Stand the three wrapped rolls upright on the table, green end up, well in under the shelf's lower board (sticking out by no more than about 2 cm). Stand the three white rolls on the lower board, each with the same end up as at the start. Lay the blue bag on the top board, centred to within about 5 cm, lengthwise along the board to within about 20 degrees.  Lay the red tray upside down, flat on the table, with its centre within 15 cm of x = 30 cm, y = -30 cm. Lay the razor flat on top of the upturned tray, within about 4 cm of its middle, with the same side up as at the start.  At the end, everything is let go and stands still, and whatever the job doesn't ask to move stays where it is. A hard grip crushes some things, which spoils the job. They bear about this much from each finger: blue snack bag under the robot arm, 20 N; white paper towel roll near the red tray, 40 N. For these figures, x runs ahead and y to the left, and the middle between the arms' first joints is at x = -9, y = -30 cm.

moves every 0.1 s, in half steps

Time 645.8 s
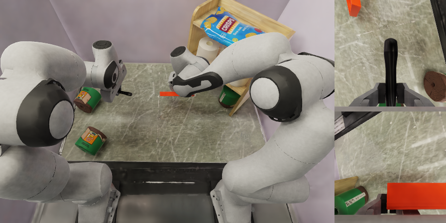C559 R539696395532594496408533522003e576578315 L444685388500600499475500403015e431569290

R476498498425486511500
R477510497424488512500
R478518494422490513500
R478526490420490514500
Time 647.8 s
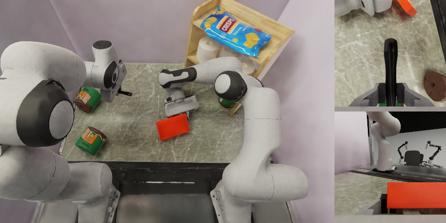C559 R534720367534519408406498465003e573632355 L444685388500600499475500403015e431569290

R506522510499496494500
R508520509499496494500
R507520508498496492500
R506520506499496494500
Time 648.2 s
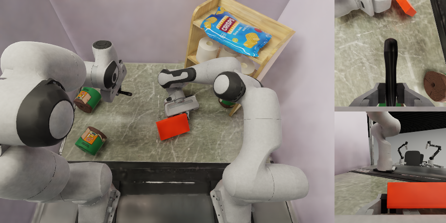C559 R534721367535518408407499464003e572633355 L444685388500600499475500403015e431569290

R503518505
R503514505
R505506504
R504498502
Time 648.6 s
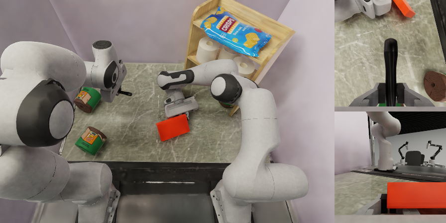C559 R534723368536516408407500463003e570636355 L444685388500600500475500403015e431569290

R504496502
R503496501
hold
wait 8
R500498496
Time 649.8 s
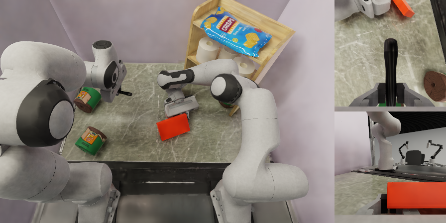C559 R534723369537517409407501463003e570635355 L444685388500600500475500403015e431569290

R500500496
R500500496
hold
hold
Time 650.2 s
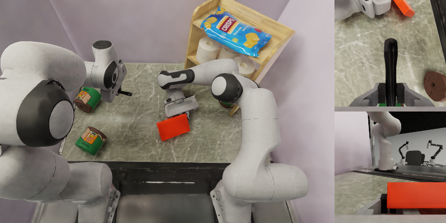C559 R535723368537517409407500463003e571635355 L444685388500600500475500403015e431569290

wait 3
R500504500
R500506500
R500506500500500500520
R500506500500500500520
